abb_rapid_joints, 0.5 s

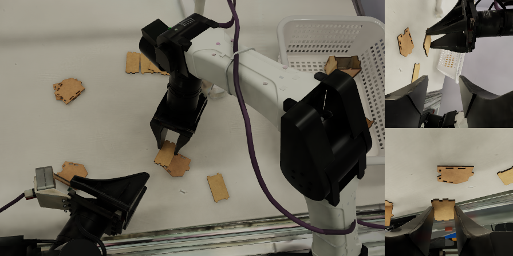R joints 40 126 103 -75 -12 63, 242 -13 67, -26 6 -96, -39 -92 5, 30. L joints -84 60 11 21 -54 -113, 151 45 123, 86 -41 -29, 25 -14 96, 44. Camera 21 5 719, 37 -9 -93, -2 -100 9
T_ROB_R: MoveAbsJ [40.3,126.2,102.9,-75.1,-11.7,62.9], vmax, fine, tool0;
T_ROB_R: g_MoveTo 29.8;
T_ROB_L: MoveAbsJ [-83.6,60.2,10.5,20.8,-54.5,-112.8], vmax, fine, tool0;
T_ROB_L: g_MoveTo 44.2;

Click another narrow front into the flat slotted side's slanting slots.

T_ROB_R: MoveAbsJ [42.3,121.6,104.7,-79.0,-13.5,66.7], vmax, fine, tool0;
T_ROB_R: g_MoveTo 18.8;
T_ROB_L: MoveAbsJ [-84.3,61.8,10.0,24.2,-56.3,-113.0], vmax, fine, tool0;
T_ROB_L: g_MoveTo 44.3;
